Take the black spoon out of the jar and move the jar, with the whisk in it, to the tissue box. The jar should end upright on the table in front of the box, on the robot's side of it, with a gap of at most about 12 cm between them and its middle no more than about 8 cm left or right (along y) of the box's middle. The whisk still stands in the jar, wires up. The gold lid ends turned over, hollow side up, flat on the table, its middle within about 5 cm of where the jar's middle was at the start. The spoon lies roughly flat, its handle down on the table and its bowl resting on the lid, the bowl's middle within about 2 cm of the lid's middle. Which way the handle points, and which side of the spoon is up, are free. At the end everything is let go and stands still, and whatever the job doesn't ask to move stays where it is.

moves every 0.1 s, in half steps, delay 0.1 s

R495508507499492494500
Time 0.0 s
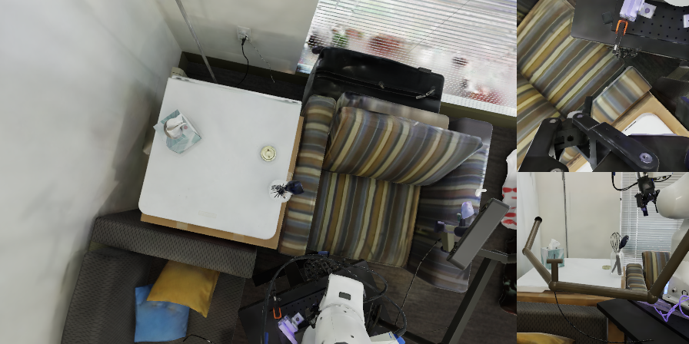C586 R546670183524597489418514445088e567579078

R489516513501484490500
R480526522500476484500
R479530526500472482500
R477532529500470480500
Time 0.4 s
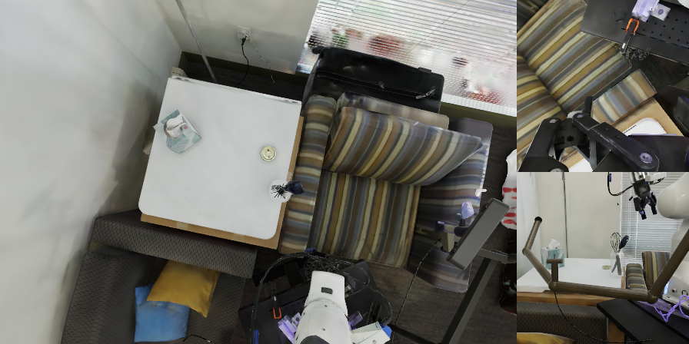C586 R544674186533594493428520434088e565577083

R477532529502470480500
R479530528502470480500
R477530529502470478500
R477532531500470478500
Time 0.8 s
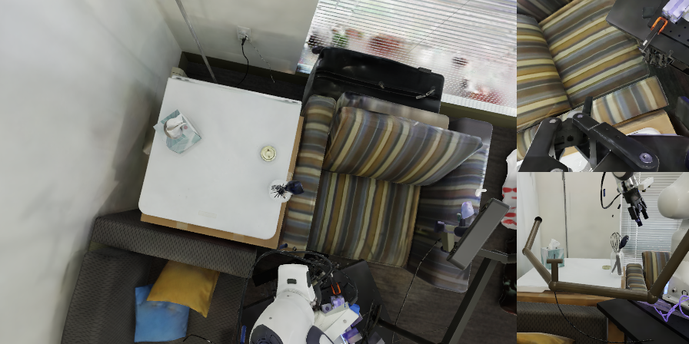C586 R539680191548588502449530420088e560573092

R475532531500468480500
R475530531502468480500
R477530529502470480500
R475532529502470480500
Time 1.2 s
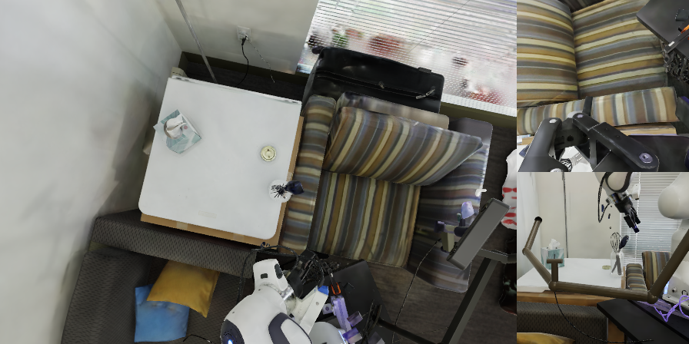C586 R534687197559579515475536410088e554571102

R475532533500470480500
R475530531502470480500
R475530531502470480500
R475530531502468480500
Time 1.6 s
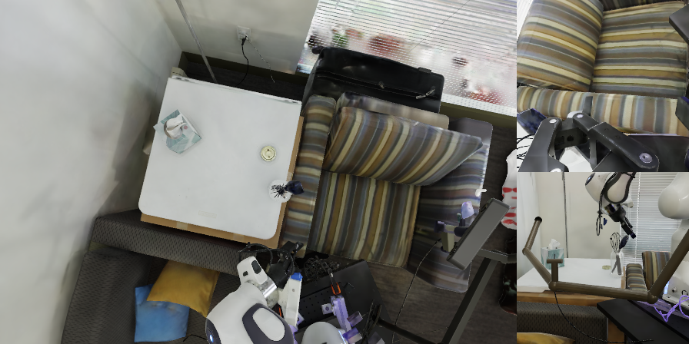C586 R529694202565570529502537407088e547571113

R475530533502468480500
R476530535502468480500
R476530535502470480500
R478528537502470480500
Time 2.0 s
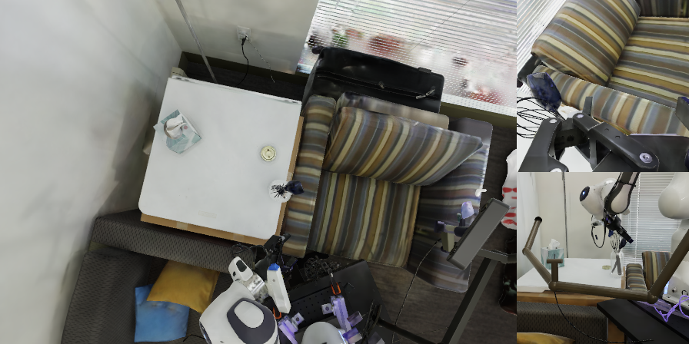C586 R524700209566560546530535411088e541573123

R478528537502468480500
R480526538502468480500
R480526540502470480500
R479524545502470480500
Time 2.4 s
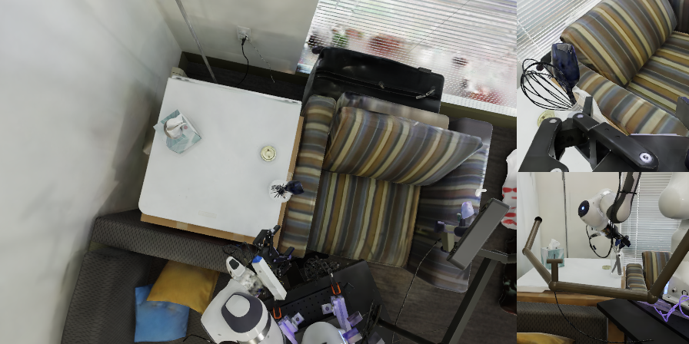C586 R520706216562550561555528421088e536576133

R481526544502468480500
R483524544502468480500
R485524546500468480500
R483522548500470480500
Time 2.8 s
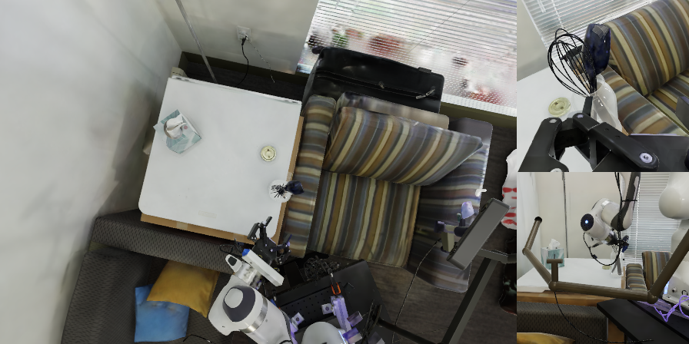C586 R516711225553541575575518437088e531580142

R487520546502472482500
R489514531503482488500
R492512523501486492500
R490508523499486492500
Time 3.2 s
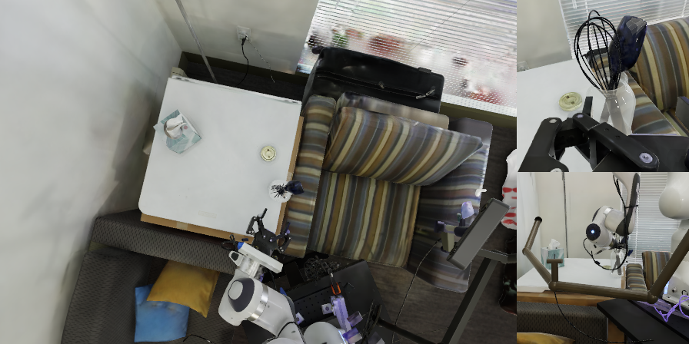C586 R513715232543535583587509451088e529584148

R494510523499486492500
R494510519499488494500
R494506515501490494500
R495506513502492496500
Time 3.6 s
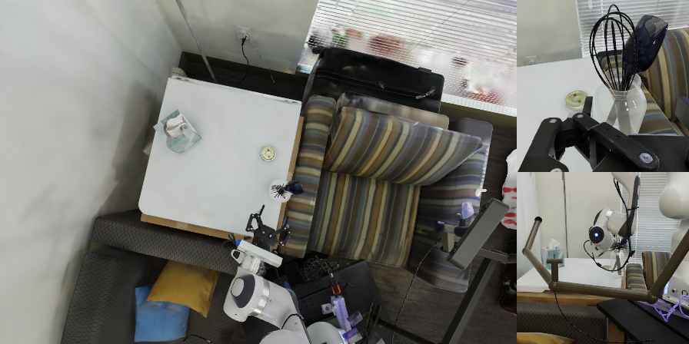C586 R512717236537533587591504459088e528586150

R498506514502492496500
R496506515499492494500
R498504514499492494500
R497504508
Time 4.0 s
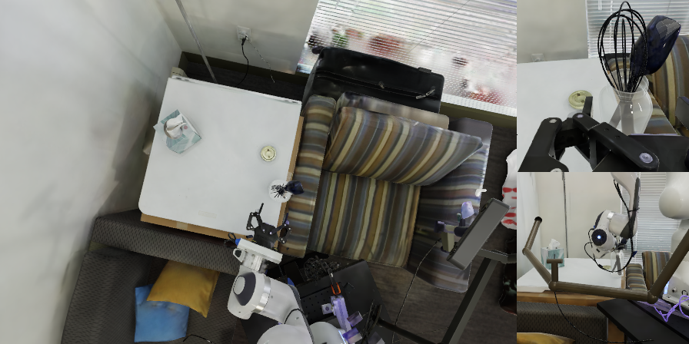C586 R511718238534531589594500465088e528587152

R498502504
hold
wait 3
R508508519
R518514538
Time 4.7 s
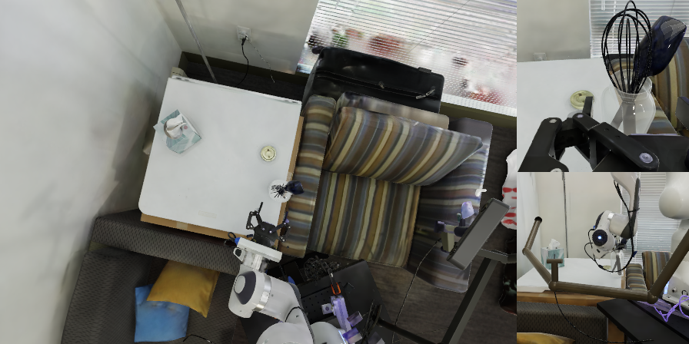C586 R511718239533531589594500466088e528588153

R524520550
R519518544
R512512533
R511510525
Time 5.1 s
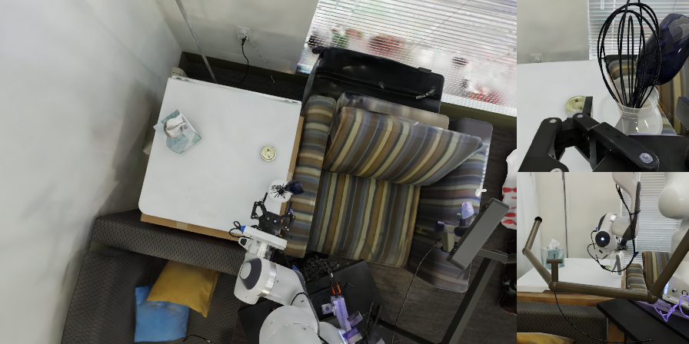C586 R515721248533531589594500466088e528590158

R508506517
R505506513
R505504513
R508506515
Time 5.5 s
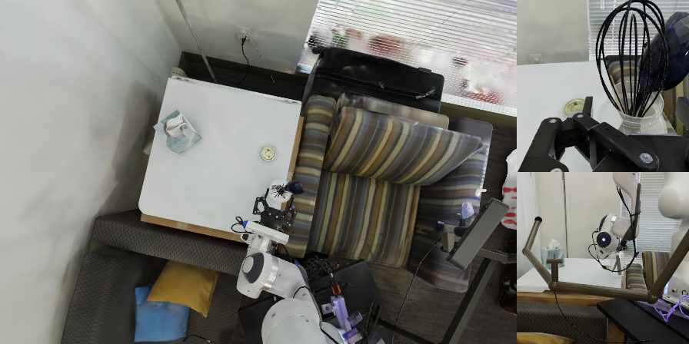C586 R516723251533531589594500466088e529592160

R508506515
R505506513
R505506513
R503504510
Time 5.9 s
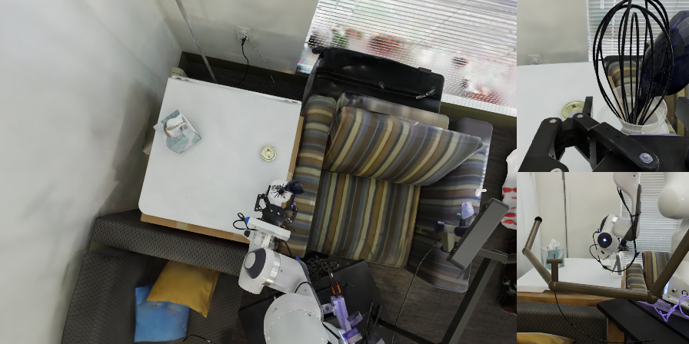C586 R518724254533531589594500466088e529593161

R500502504
hold
hold
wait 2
R500500500500500500460
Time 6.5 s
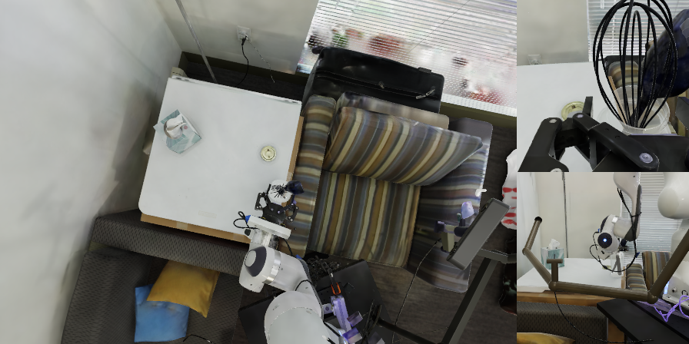C586 R518724255533531589594500466088e529594162

R500498500500500500460
R500498500500500500460
R500498500500500500460
R500498500500500500460
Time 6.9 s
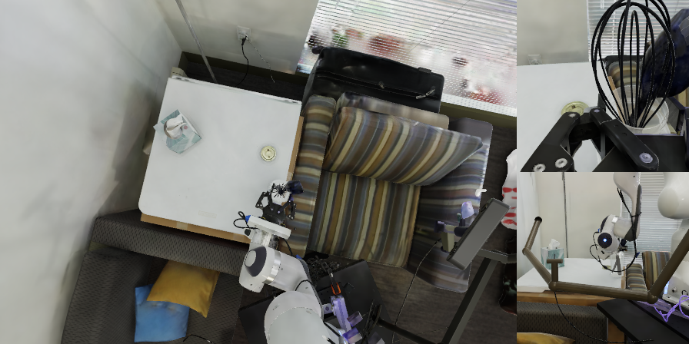C586 R518724255533531589594500466062e529593162

R500498500500500500460
R500484500500500500460
R500472500500500500460
R502462500
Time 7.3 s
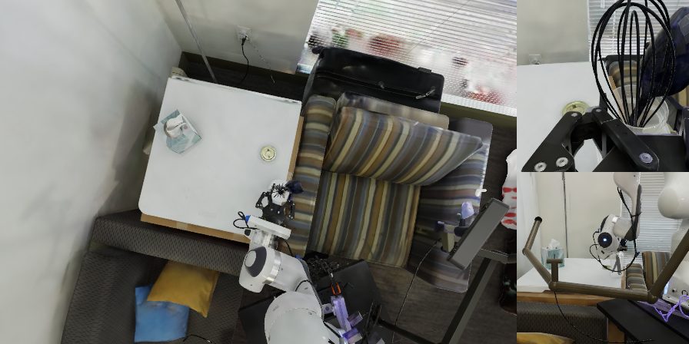C586 R518723255532532589594500466061e529593161

R504464500
R504482500
R502492502
hold
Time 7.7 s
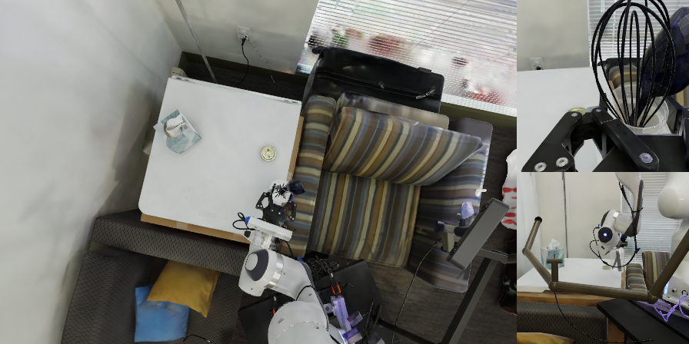C586 R518718254532532589594500466061e531589158

R500496502
R500496504
R500496504
R500496502
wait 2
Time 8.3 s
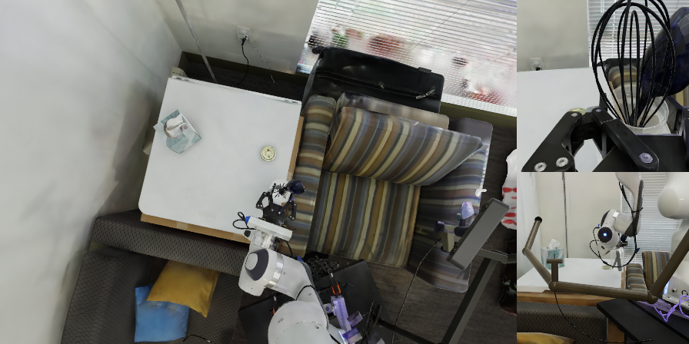C586 R518718255532531589594500466061e531590158

hold
R477500507
R455500513
R434500519500502500490
R432502519
R442502518
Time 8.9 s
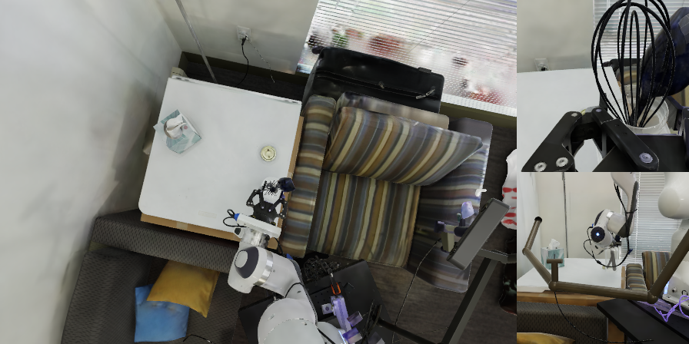C586 R508717257533531589594500466061e528592159

R442502518
R440502521
R432500521502502500490
R432502521
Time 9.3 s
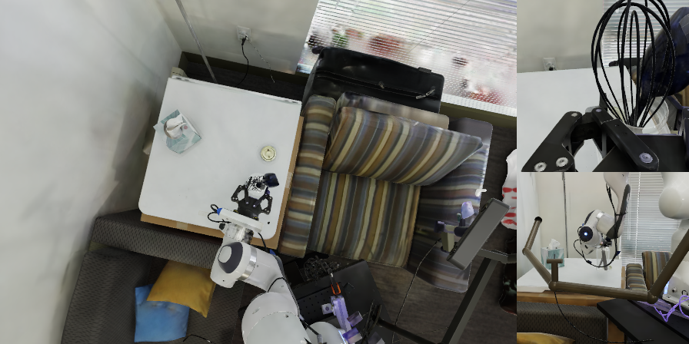C586 R495717261533531589594500465061e523596161

R434504519
R436502521
R436498521500502500490
R434500521
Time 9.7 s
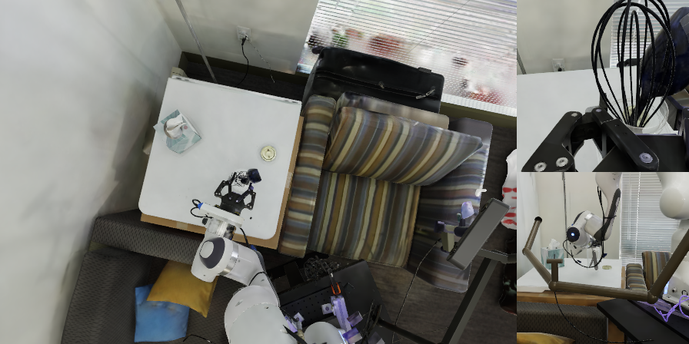C586 R481718265534531589593500464061e518602164

R432502521
R434502521
R434502523
R434500523500502500490
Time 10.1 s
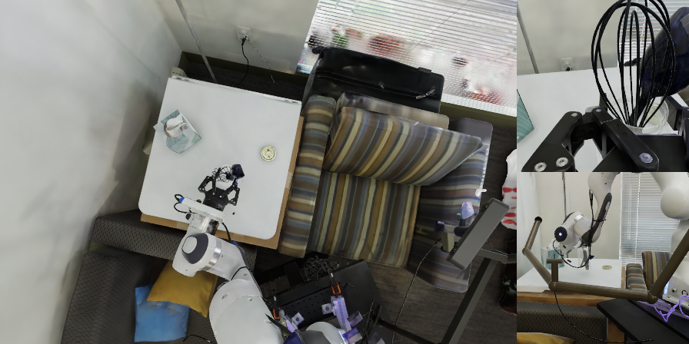C586 R468718268534531589593500464061e512609166

R432500521
R432500521
R434500521
R442504520500502500490
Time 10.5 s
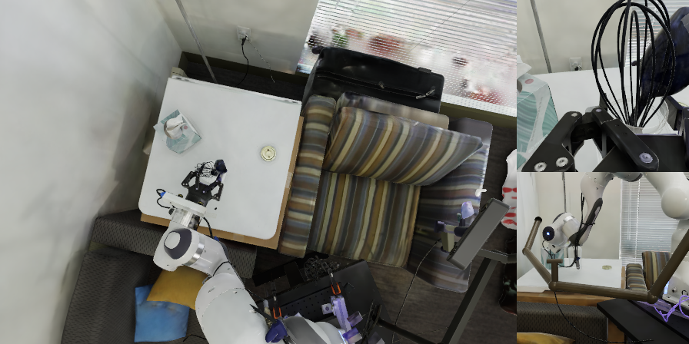C586 R454718272535531588593500463061e507617167

R452508517
R459508514
R469506513
R477502511
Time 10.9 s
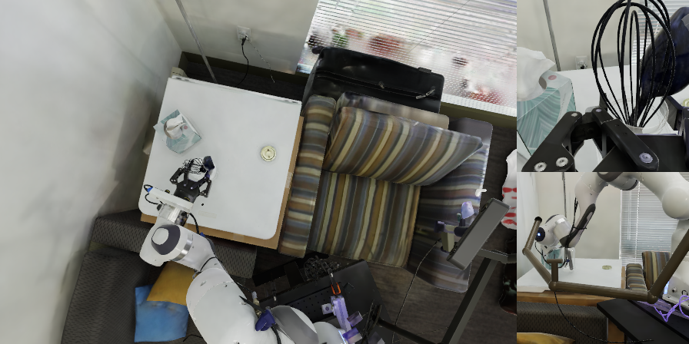C586 R444719275536531588593500463061e502625168

R487508507
R492514505
R496516502
R494512505
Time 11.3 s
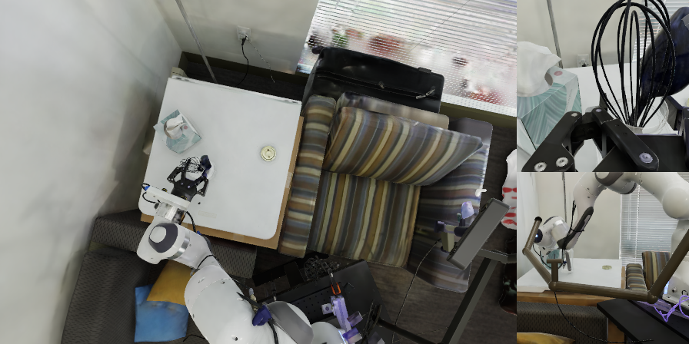C586 R442722276536532588593500462061e501629168

R494510505
R494512505
R496508504
R496506504
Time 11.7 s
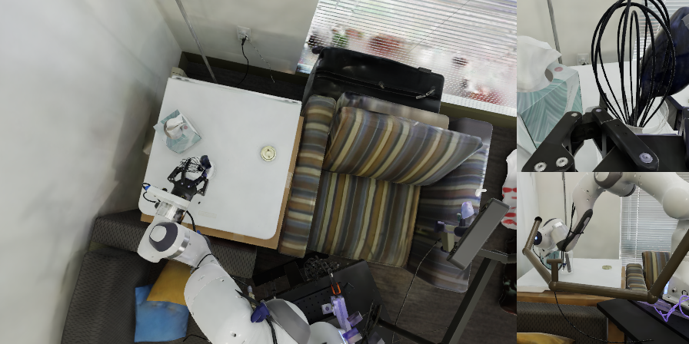C586 R441724276536531588593500462061e500631168

R498506502
R498506502
R498506502
R498506502
R498506502
R498506500
R500506500
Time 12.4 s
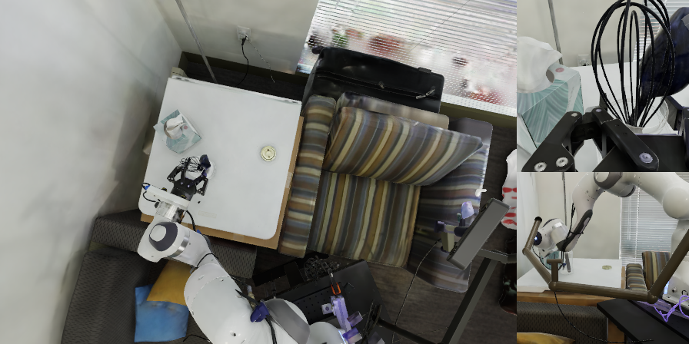C586 R441724276536531588593500462061e500632168

R500506500
R500506500
R500506500
R500506500
R500506500
R500506498500502500527
R500506498500502500527
R500506498498500500527
R502496500500500500519
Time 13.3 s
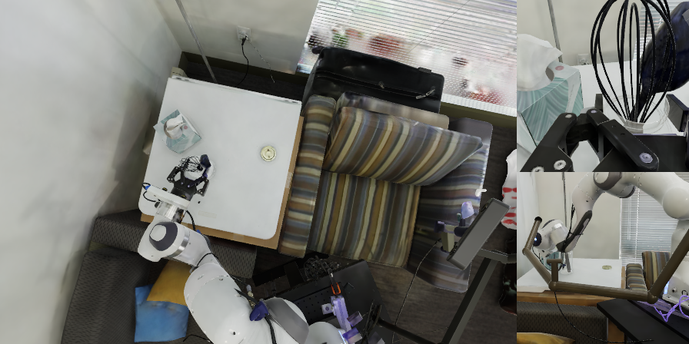C586 R441725276536531588593500462073e499632168

R492484479500500500510
R483482454
R481480432498498500500
R486478429
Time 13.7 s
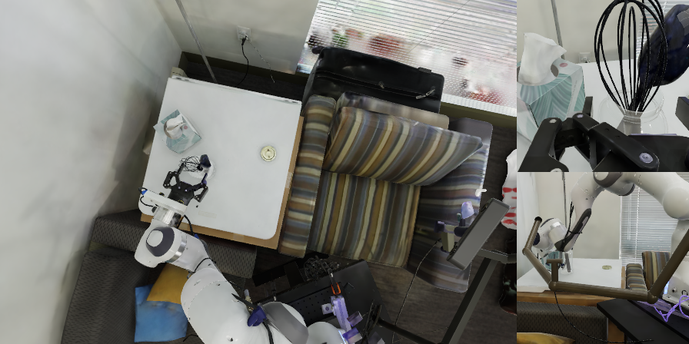C586 R438723271535531588593500463088e499629166

R495484438498498500500
R516496442498496500500
R536506442496492500500
R550510444494492501500
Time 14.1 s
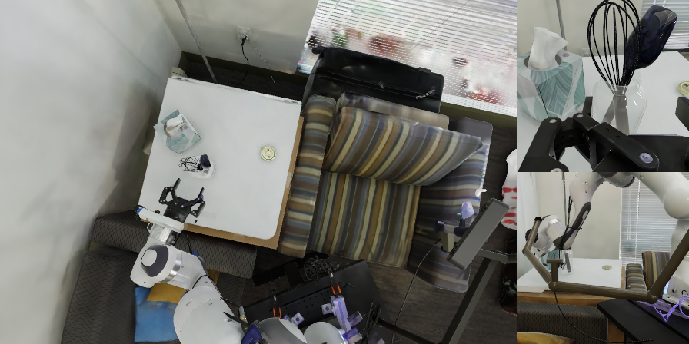C586 R438721258533533589594500466088e499620162

R552510456494490503500
R554516462494490503500
R558520461494490501500
R562520479496490500500
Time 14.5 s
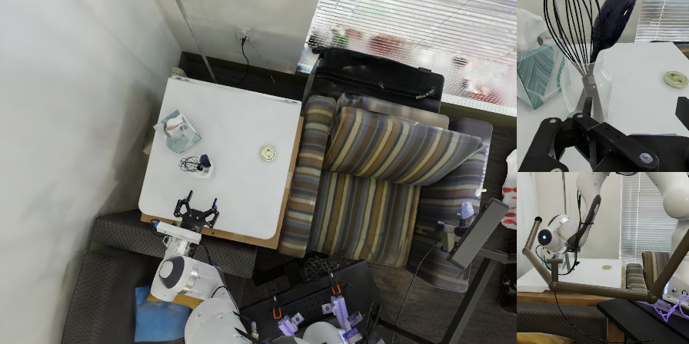C586 R449724248526538589596499472088e505610160

R560524496496490502500
R563530505494490503500
R560528518494490503500
R553524524498492502500
